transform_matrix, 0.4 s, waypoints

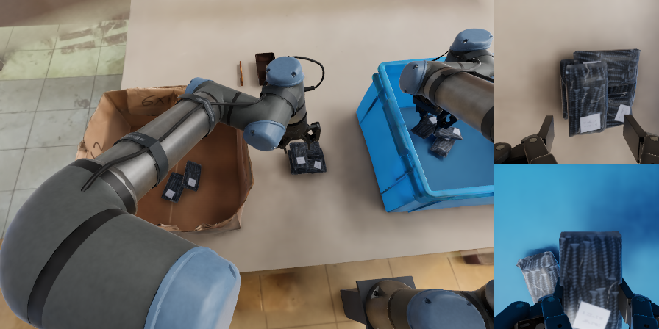R 533 -610 75, -22 -20 -95, 86 42 -29, 47. L 466 -141 112, -11 -25 -96, 0 -97 26, 65. Camera 119 55 835, 39 -5 -92, -9 -100 2
right matrix: -0.463 0.859 -0.220 0.533 0.883 0.424 -0.202 -0.610 -0.080 -0.288 -0.954 0.075; gripper: 0.047
left matrix: 0.994 -0.002 -0.112 0.466 -0.031 -0.966 -0.255 -0.141 -0.108 0.257 -0.960 0.112; gripper: 0.065

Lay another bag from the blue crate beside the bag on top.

right gripper: 0.007
left matrix: 0.991 -0.121 -0.050 0.450 -0.126 -0.983 -0.130 -0.024 -0.034 0.135 -0.990 0.270
